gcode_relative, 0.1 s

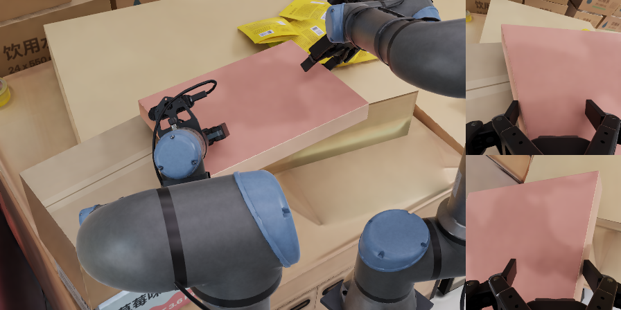R 425 -513 321, 39 51 -77, 4 -84 -54, 88. L 438 -173 309, 54 -54 -64, -46 -83 31, 88. Camera -373 455 1311, 52 -47 -71, -67 -74 0

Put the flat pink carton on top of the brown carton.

T1 G91 G1 X2.0 Y5.2 Z-0.1 A0.0 B0.0 C0.0 S87.1
T2 G91 G1 X1.3 Y5.6 Z-0.7 A0.2 B-0.1 C0.2 S87.6
